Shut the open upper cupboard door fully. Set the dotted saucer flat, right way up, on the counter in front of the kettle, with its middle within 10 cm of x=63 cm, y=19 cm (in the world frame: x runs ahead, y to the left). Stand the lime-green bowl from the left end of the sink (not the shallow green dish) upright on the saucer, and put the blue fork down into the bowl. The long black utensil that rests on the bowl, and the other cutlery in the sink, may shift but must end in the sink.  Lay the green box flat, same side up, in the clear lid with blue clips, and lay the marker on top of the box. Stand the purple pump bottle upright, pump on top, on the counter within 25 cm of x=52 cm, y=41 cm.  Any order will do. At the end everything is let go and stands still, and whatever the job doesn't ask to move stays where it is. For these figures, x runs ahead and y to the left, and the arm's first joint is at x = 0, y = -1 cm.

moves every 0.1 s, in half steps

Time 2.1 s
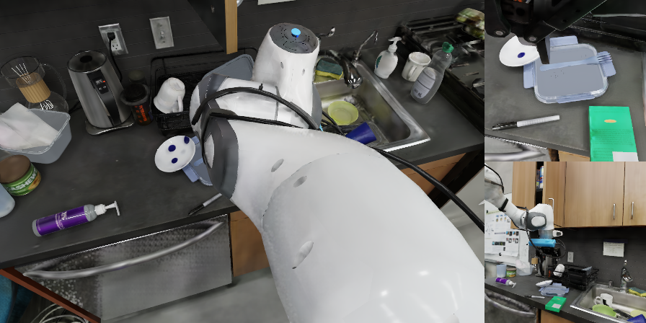C552 R505642371485596524413498451089e517553238

R498484504504490507460
R497466508509482513460
R495444515513470521460
R493424519517464525460
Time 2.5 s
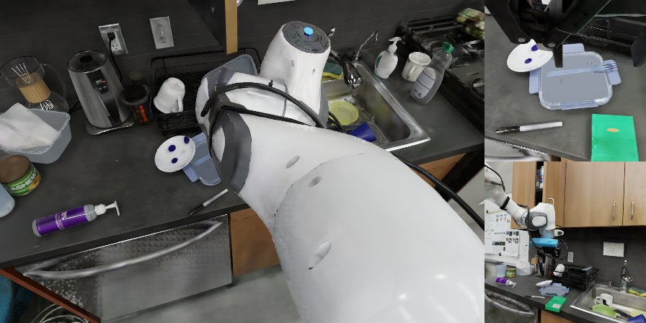C552 R505639373478594526417496445062e519554238

R490408522518460529460
R488400519517458531460
R485394519517456531460
R485392522517454531464
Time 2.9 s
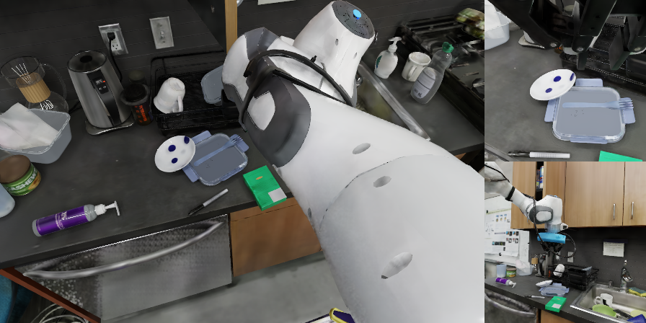C552 R504627376460587529430491429023e525555238

R485386525518454529473
R484384527518454529483
R486378532518454529493
R487374536518454529500
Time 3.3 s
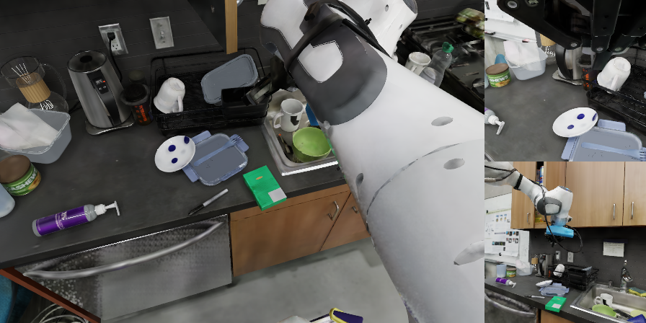C552 R502611379441576527448489415000e530556242

R489370542518456526500
R489368548518456526500
R487362552519456524500
R487356555520456522500
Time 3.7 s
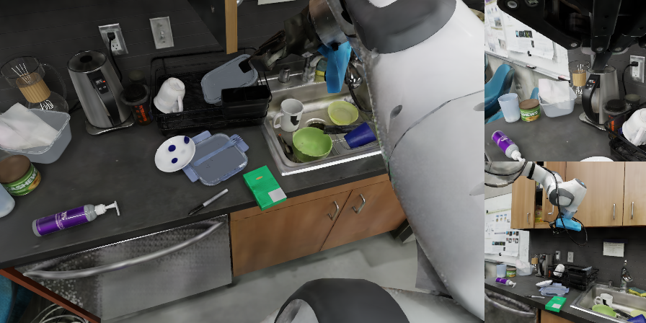C552 R500592383424562519468489406001e530555252

R493382552516464515500
R490392546517470507500
R487394539520472501500e494514589
R483406532516476499500e539526564
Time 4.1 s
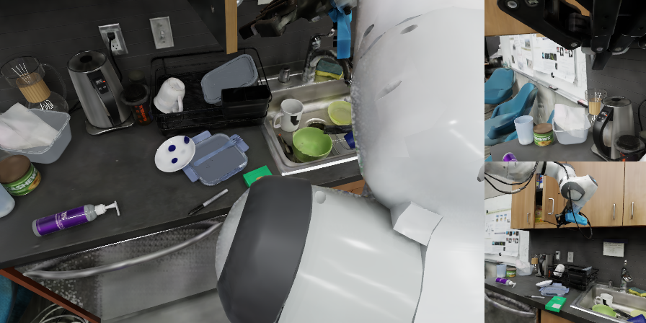C552 R499579390417555512482494402001e525555268

R485400525514476506500e581540557
R499408517509476513500
R511434506505482514500
R517456498501486513500
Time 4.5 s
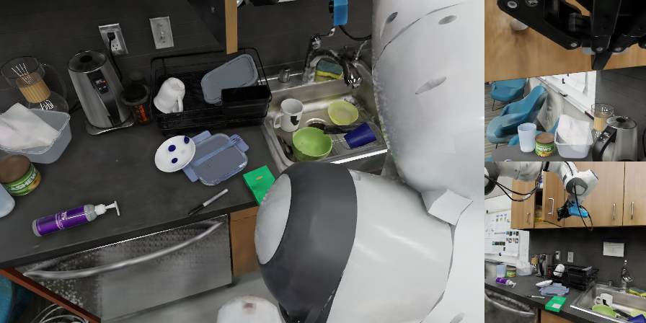C552 R496568394416553509490501400001e531559274

R519474494498490510500
R512480492497494505500
R506482492497496503500
R503484492
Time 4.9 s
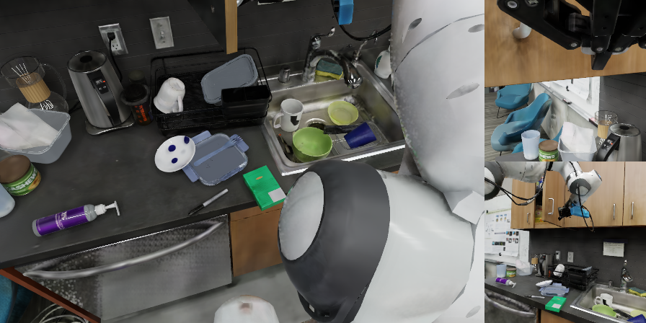C552 R498566394414550507492500400001e536561275

R503486495
R503492497
R503496497
hold
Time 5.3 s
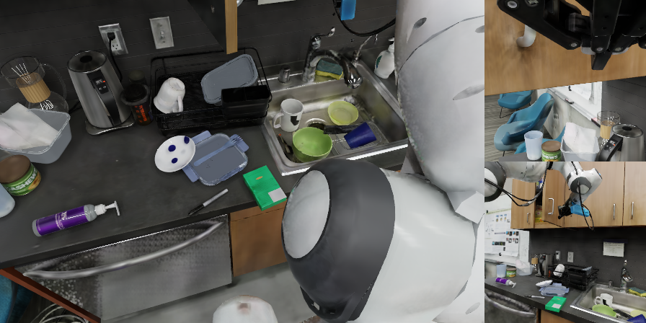C552 R498565393414550506493500400001e536561276

hold
hold
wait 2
R476498494500498500500
R452494489500496500500
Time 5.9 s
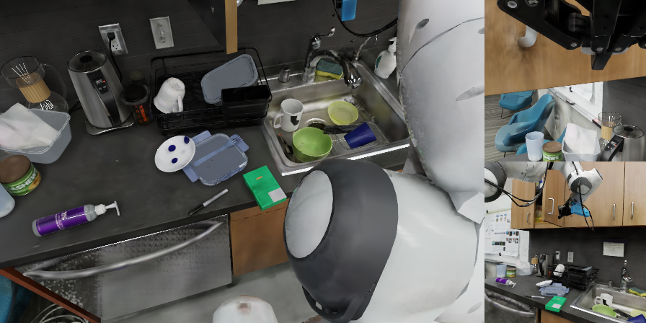C552 R498565393414550505494500400001e536561276

R426494481500500500500
R408496472500504500500
R429506481500508497500
R444520489499516493500e412458447
